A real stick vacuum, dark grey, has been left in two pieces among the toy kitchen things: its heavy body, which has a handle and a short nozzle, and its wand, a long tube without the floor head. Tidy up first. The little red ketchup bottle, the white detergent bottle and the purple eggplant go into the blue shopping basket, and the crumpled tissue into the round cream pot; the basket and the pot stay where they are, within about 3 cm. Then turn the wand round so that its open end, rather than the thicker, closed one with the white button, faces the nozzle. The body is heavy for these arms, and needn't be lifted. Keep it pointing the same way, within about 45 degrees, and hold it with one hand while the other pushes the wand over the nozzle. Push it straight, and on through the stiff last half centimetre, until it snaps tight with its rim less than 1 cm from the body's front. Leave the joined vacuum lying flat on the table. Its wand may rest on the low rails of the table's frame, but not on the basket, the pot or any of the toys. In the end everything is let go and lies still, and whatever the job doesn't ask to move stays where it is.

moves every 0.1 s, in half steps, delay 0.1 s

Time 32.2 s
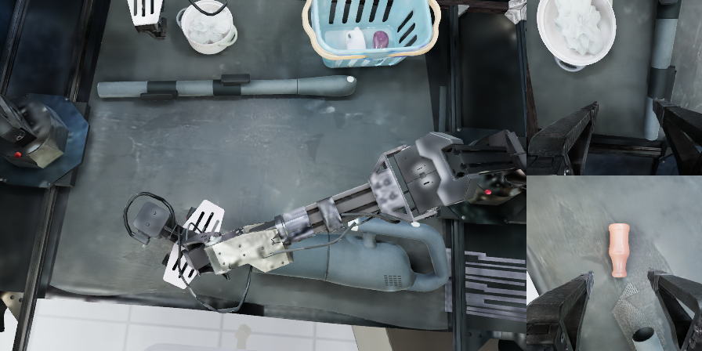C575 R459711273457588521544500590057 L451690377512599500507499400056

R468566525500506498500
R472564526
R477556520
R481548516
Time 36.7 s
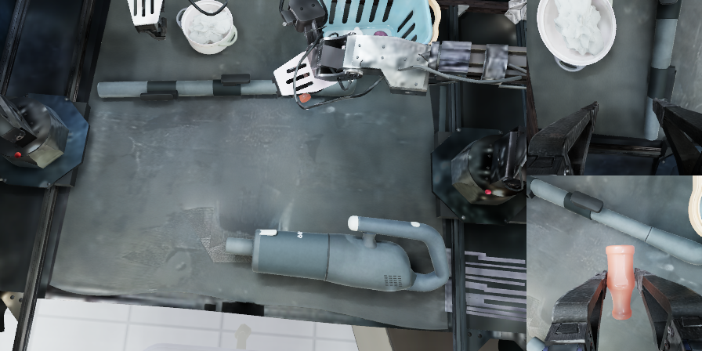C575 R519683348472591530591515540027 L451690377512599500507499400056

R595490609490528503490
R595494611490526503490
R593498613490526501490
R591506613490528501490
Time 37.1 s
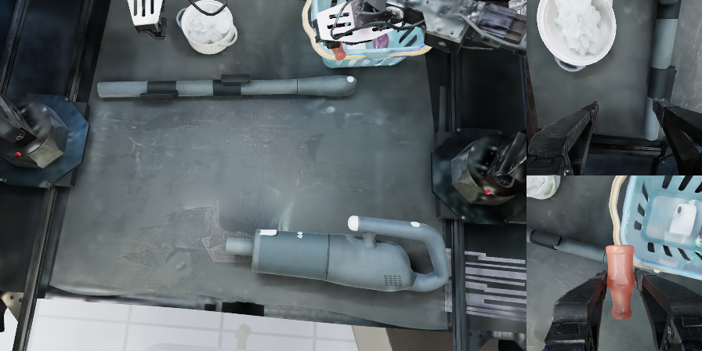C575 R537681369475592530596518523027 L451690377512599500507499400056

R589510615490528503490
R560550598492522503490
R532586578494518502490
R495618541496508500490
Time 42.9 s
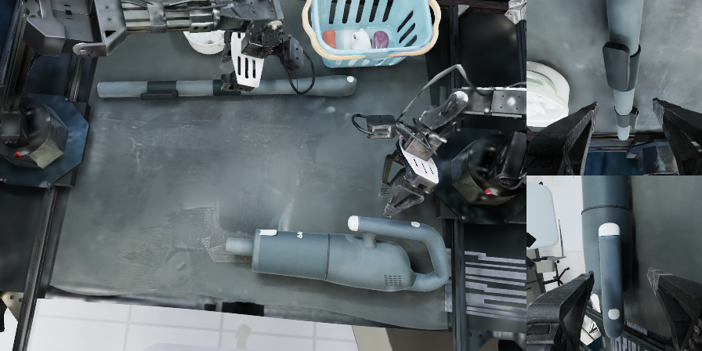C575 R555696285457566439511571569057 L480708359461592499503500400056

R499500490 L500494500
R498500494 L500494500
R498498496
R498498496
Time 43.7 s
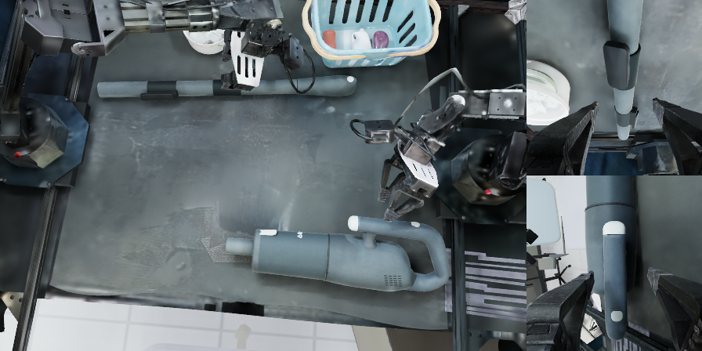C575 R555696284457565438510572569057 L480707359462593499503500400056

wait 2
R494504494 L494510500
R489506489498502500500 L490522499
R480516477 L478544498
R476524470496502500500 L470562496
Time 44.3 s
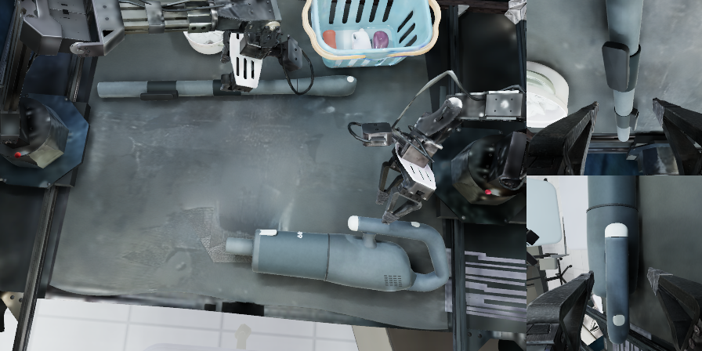C575 R553697282457564437510573568057 L479710359462593499502500400056

R477528466 L472564496
R482528469 L474560498
R486524477 L478550502
R491522483 L480544504
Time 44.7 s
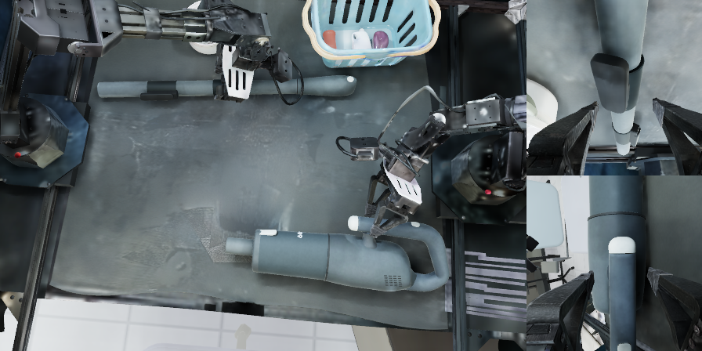C575 R549701277457563436509574567057 L475720358463593499502500400056

R495516488 L482532503
R499510492 L484526503
R502504496 L488518505
R504504498 L490514505
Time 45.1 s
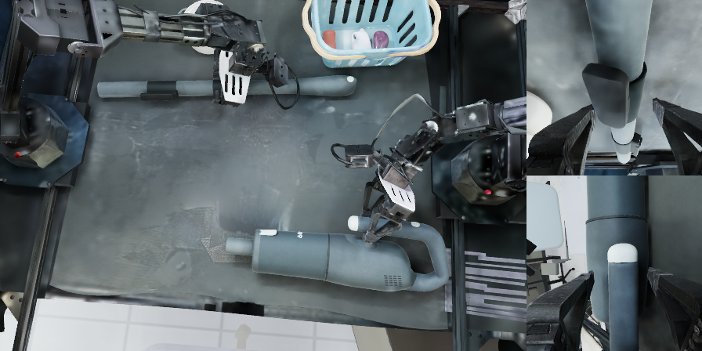C575 R547703275456563436510574567057 L474723358463593500501500400056

R504502500 L492512505
R506502500 L492512505
R506502500 L492512505
R504502500 L492512505
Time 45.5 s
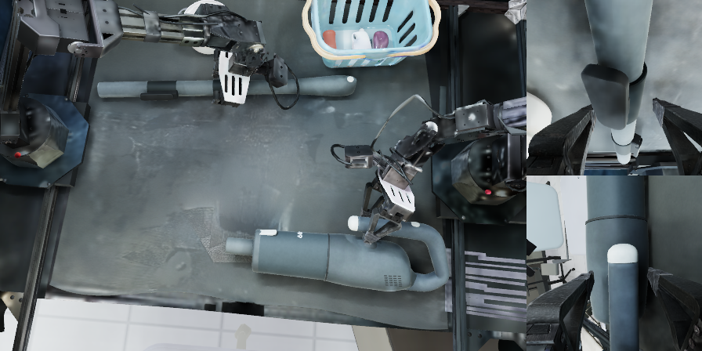C575 R548703275456564436510574567057 L474723358463593500501500400056

R502500500500498500460 L492510503500498504460
R502500500500498500460 L492510503500498504460
R500500500500500500460 L494510502500498502460
R500500500500500500472 L496508502500498502463
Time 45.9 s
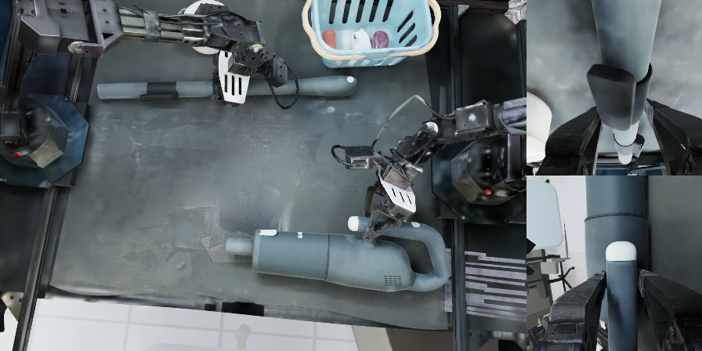C575 R548703275457564436510574567030 L473723358463593500502500400038

R498500502500500500471 L494508500500498502463
R498500502500500500471 L496508500500498502463
L496506502
L496508500
L496508500
L496508500
L496506500
L496506500
L496508500
L496508500
L496506500
L496506500
L496508500
L496508500
L496508500
L490494499500502502490
L484482497500506502490
L465446493500518502490
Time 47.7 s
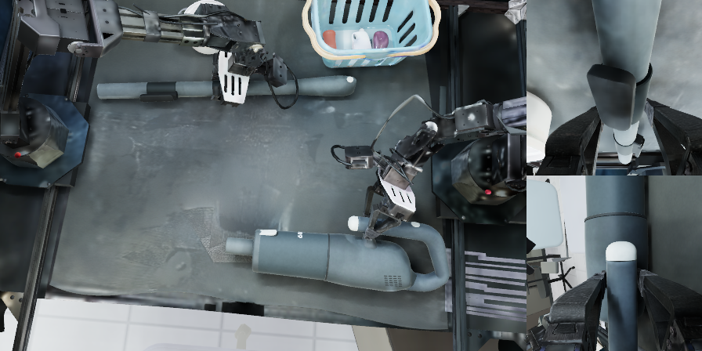C575 R548703275457564436510574567030 L472723358462593500502501400038

L453412486500528500490
L446386472500548496490
L441380461500560494490
L444402450502570494490
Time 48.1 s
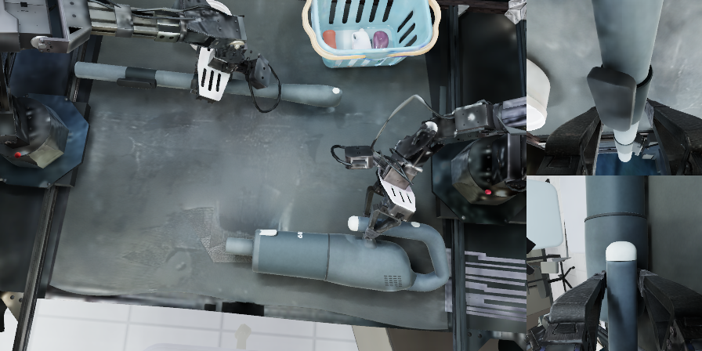C575 R548703275457564436510574567030 L461709356461592507479499402038

L448424448502570494490
L452448448502570496490
L456462449500570496490
L462470447500570496490
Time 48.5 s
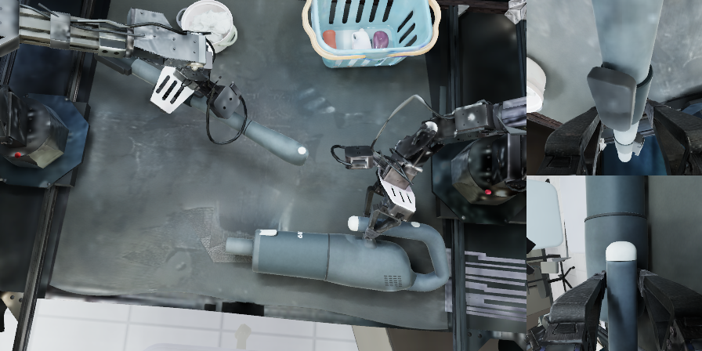C575 R548703275457564436510574567030 L451700347468592522441498419038

L466476445500570496490
L469480442502570496490
L471482440500570496490
L475484440500572496490
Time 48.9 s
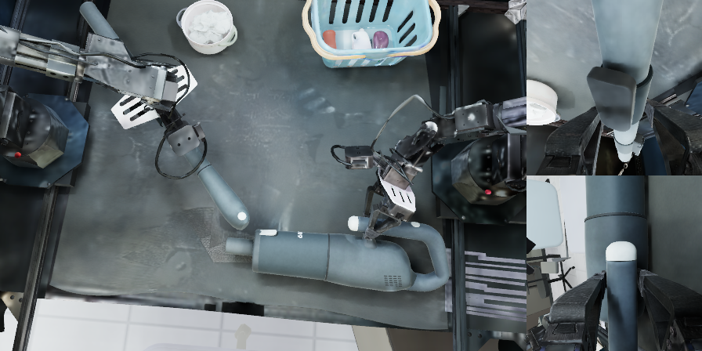C575 R548703275457564436510574567030 L445698338480593532414498450038

L475488438500572498490
L481492435500570498490
L483494435500570498490
L485494433500570498490
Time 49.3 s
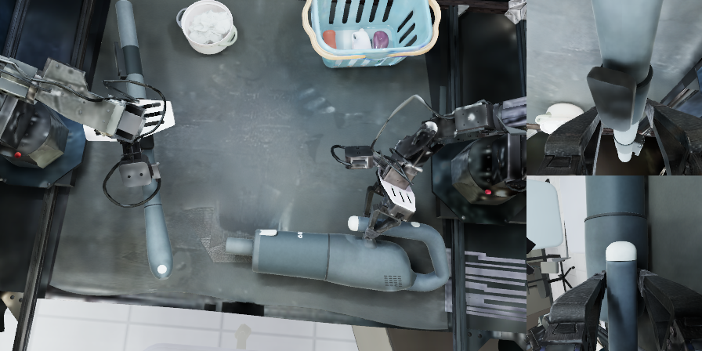C575 R548703275457564436510574567030 L440697328495593537401498489038

L485496433500572498490
L483498433500572498490
L483498433500570498490
L481498431500570498490
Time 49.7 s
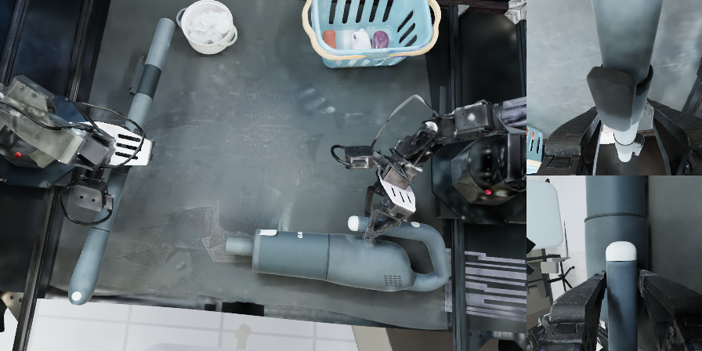C575 R548703275457564436510574567030 L438696319509593536403499526038

L479498431500570500490
L474500430500572500490
L473500432500570500490
L469502432500570500490
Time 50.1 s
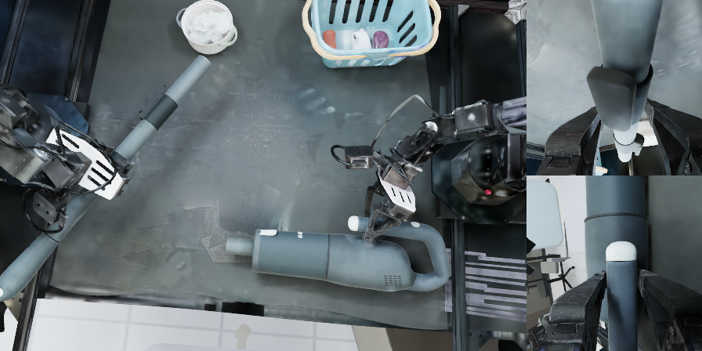C575 R548703275457564436510574567030 L433697307524593527426499567038

L467502432500570500490
L465504433500570500490
L463506435500568498490
L465508439500562498490
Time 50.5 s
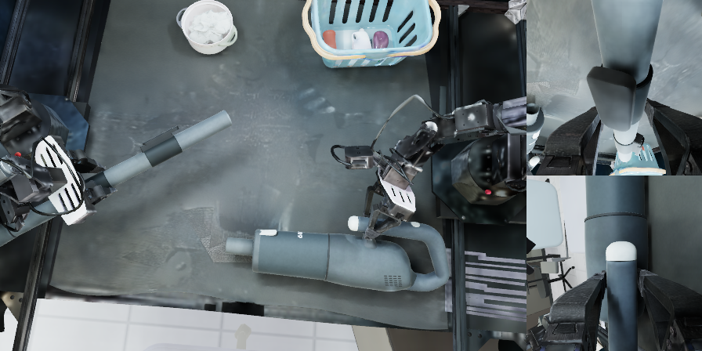C575 R548703275457564436510574567030 L427697296532593515458500591038

L465510443502558500490
L468514446502552500490
L472516448500548500490
L474520452500542500490
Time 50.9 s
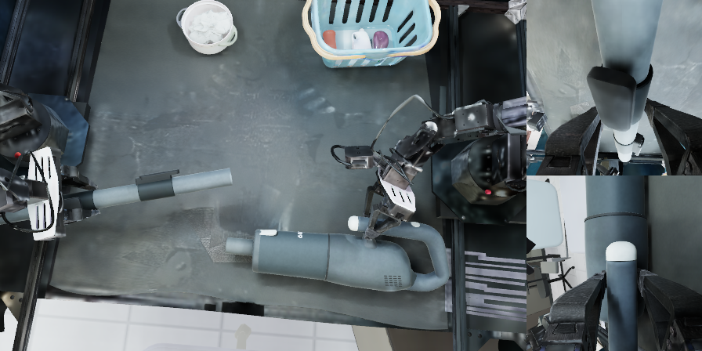C575 R548703275457564436510574567030 L422699287536593504489500599038

L476524456502536500490
L479528462502528500490
L481530465502524500490
L486524473502518502490
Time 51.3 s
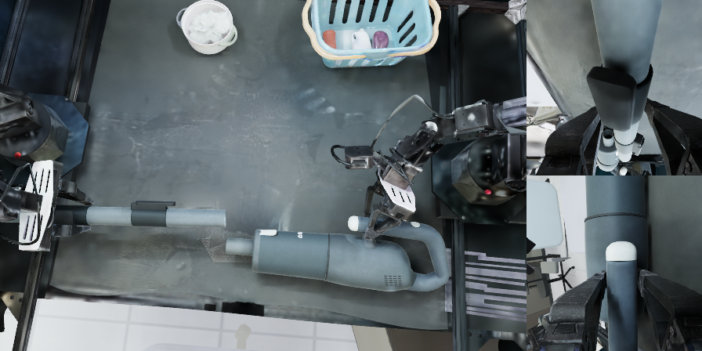C575 R548703275457564436510574567030 L419704281536593498505500600038

L490518481502514502490
L493512489502510500490
L493508492502506500490
L495504492
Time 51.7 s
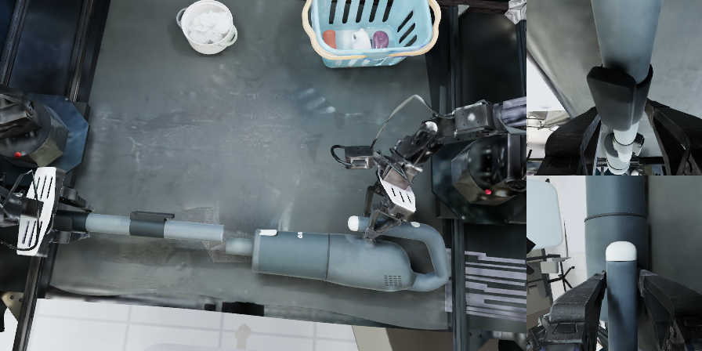C575 R548703275457564436510574567030 L418706280536593496509500600038

L496502494
L496502494
L496502494
L498502494
L500500496
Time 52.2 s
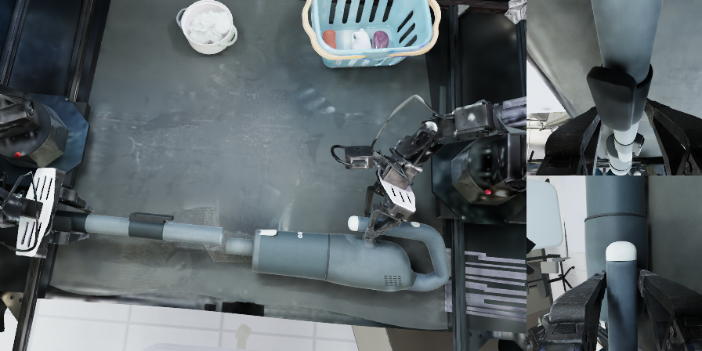C575 R548703275457564436510574567030 L418706280536593497510499600038

L500498494
L500498496
L500498496
L502496496
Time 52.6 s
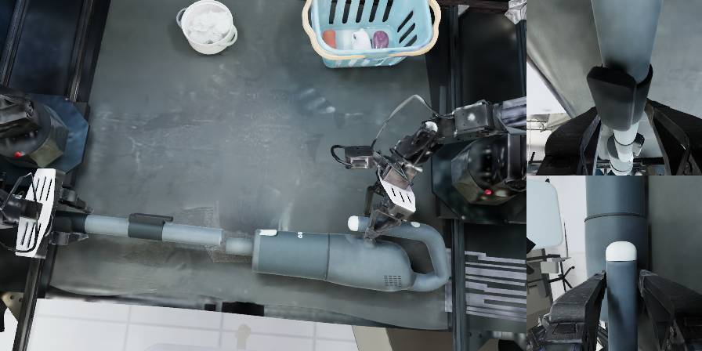C575 R548703275457564436510574567030 L417706279536593497511499599038

L502496498
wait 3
L500514498
L500528496
L500544496502500496490
L498554502
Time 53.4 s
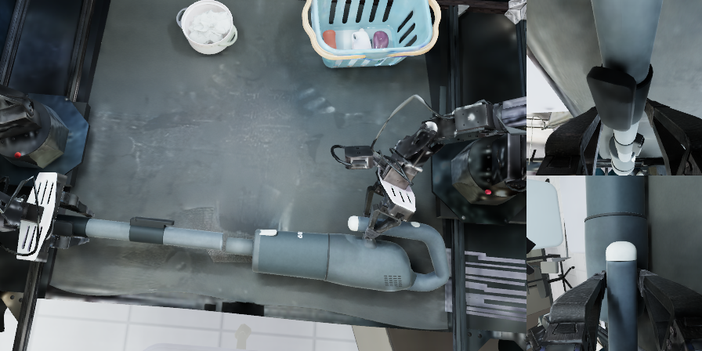C575 R548703275457564436510574567030 L418709277537593496510501600038

L496550504
L496544506504502498490
L497534510
L495526510
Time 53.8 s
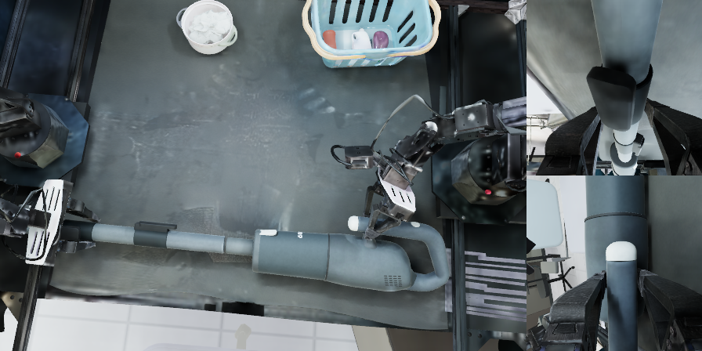C575 R548703275457564436510574567030 L418715276539592496510501599038

L497518512
L497512512
L495510514
L495508512
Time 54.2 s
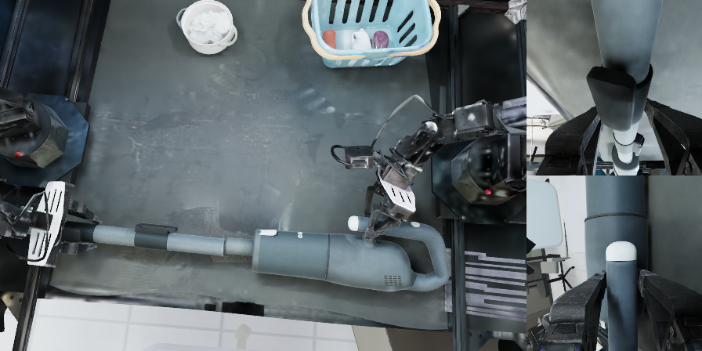C575 R548703275457564436510574567030 L418716276539592495511501599038

L495510514
L497510514
L497506510
L498504506
hold
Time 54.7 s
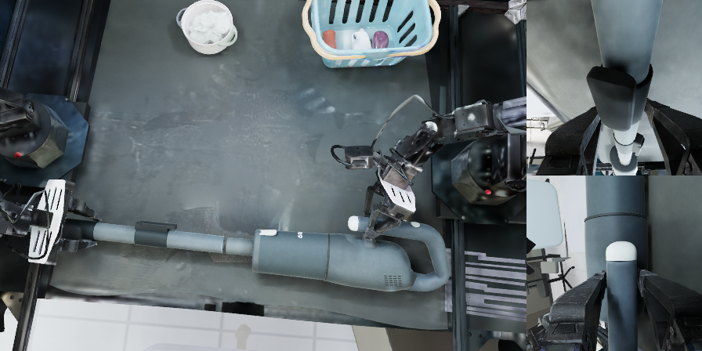C575 R548703275457564436510574567030 L418717277539592497511499599038

hold
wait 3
L502502498
L502504498
L504502496
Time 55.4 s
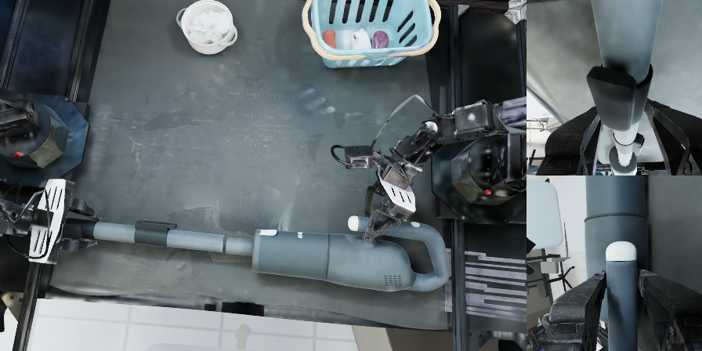C575 R548703275457564436510574567030 L418718278538592497511499599038

L508500495
L510498497
L510496495
L514496495
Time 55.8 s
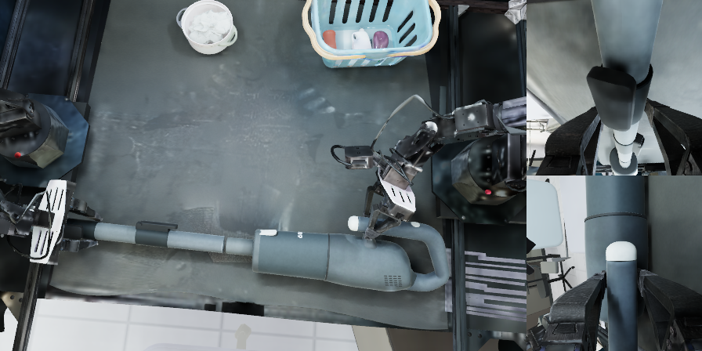C575 R548703275457564436510574567030 L418718278538592497511498599038

L514496495
L518496495
L519494490
L523494490
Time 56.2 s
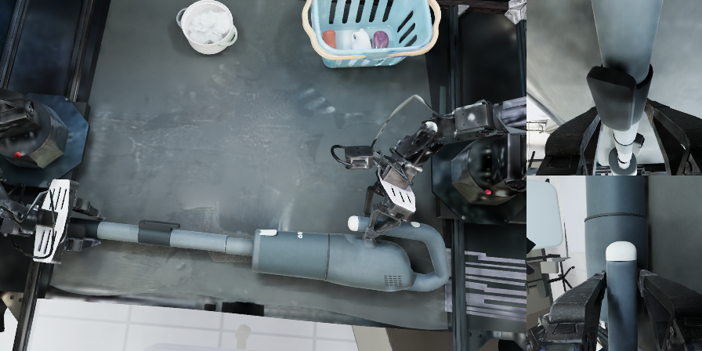C575 R548703275457564436510574567030 L419719278538593498511498599038

L527494488496500496490
L535494487496498496490
L541494489498498494490
L547494490497498492490
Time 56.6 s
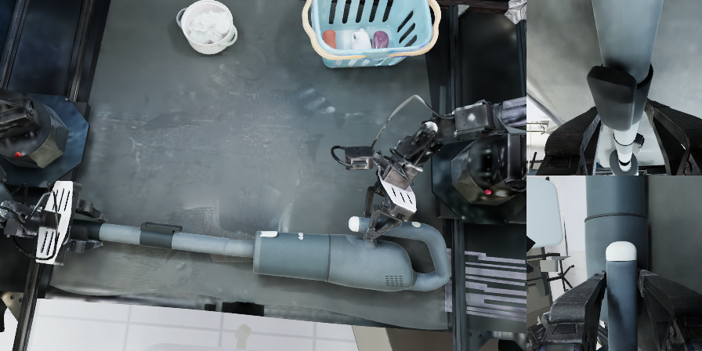C575 R548703275458564435509574567030 L420720277537593497512498599038

L556492492497496492490
L558492495497494492490
R494500504 L562490497497494492490
R491500509500508500490 L566486499497494492490
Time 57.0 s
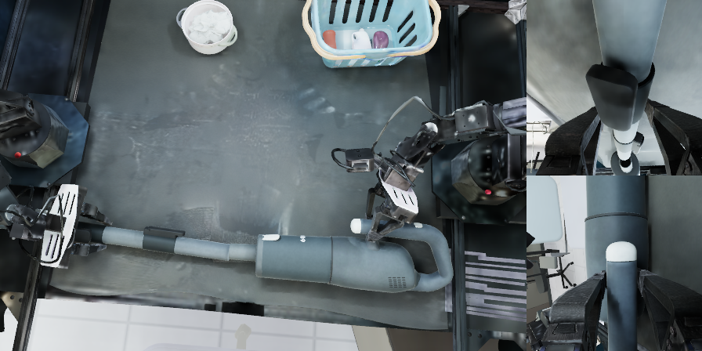C575 R549703274460564434507574567030 L422721276538593496514499599038

R485498513500512500490 L570482502497492490490
R479496518500514502490 L571478506497490490490
R500500500500500500490 L500500500500500500490
R500500500 L500500500
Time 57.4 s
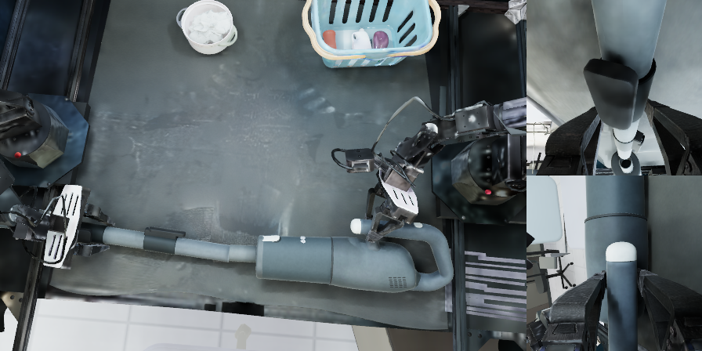C575 R549703274459564435507574567030 L424721276538592496514498599035

L488502497500502500466
L490504499500500500466
L490502499500500500466
L494502500
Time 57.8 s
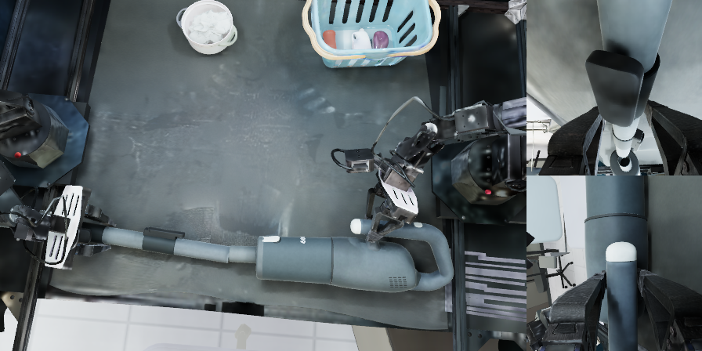C575 R549703274460564435507574567030 L424721275539592496514498599035

L494502500
L494502500
L490502497
L483500493
L477494488500496498490
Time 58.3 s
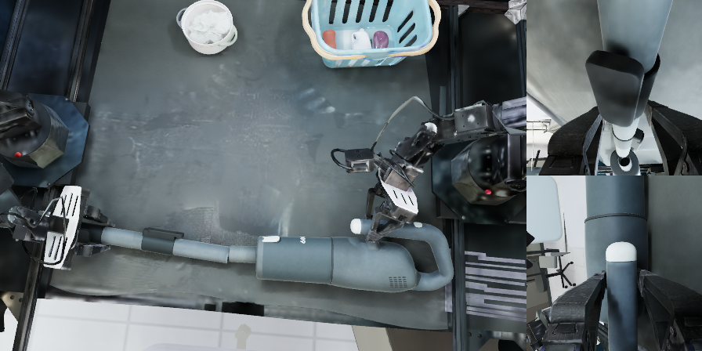C575 R549703274460564434507574567030 L423721275539592497513498599035

L472488480500492498490
L478482474500488496490
L487476467498486494490
L498476470498490496490
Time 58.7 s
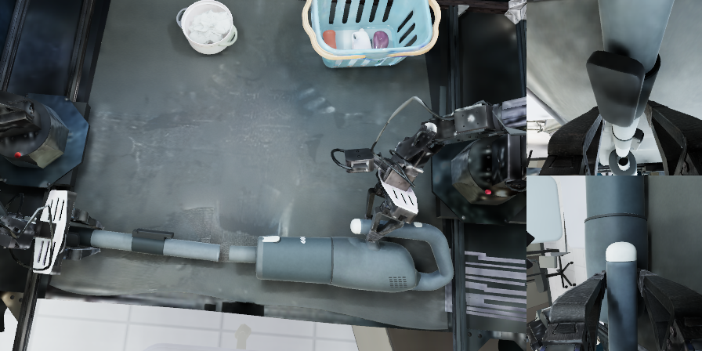C575 R549703274460564434507574567030 L418720273540591500507497600035

L502480476498494496490
L511486483
L515490485
L519490486
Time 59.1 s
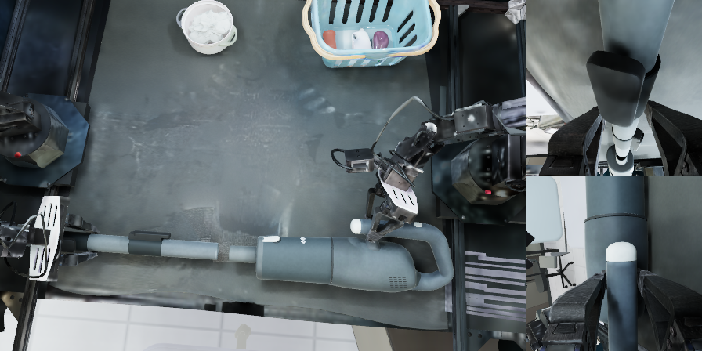C575 R549703274460564434507574567030 L418719271541591502504496600035

L521490488
L521490488
L517490489
L515490489
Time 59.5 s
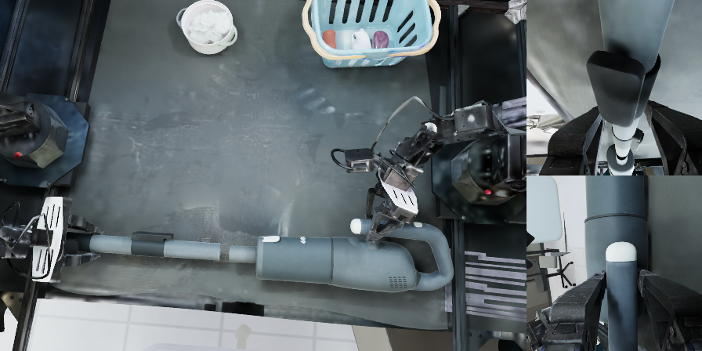C575 R549703274460564434507574567030 L419719271541591502504496600035

L513490489
L513490489
L511490489
L511490489
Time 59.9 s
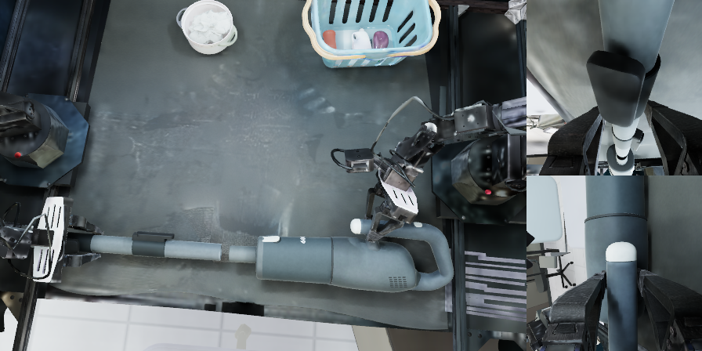C575 R549703274460564434507574567030 L420719271541591502504496600035

L509492491
L506494496
L502496498
hold
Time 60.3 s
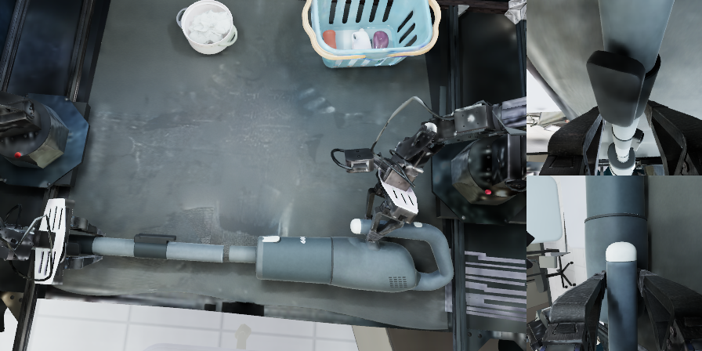C575 R549703274460564434507574567030 L421718270542591501504497600035

hold
L504496500
L506496502
L508494501
L508494501
L508496499
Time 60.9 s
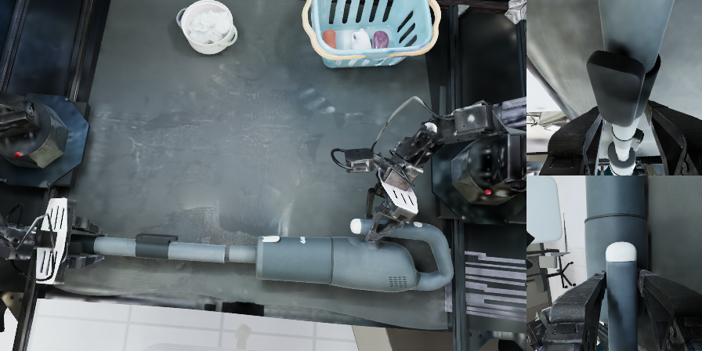C575 R549703274460564434507574567030 L422717270542591501504497600035

L508498499
hold
hold
hold
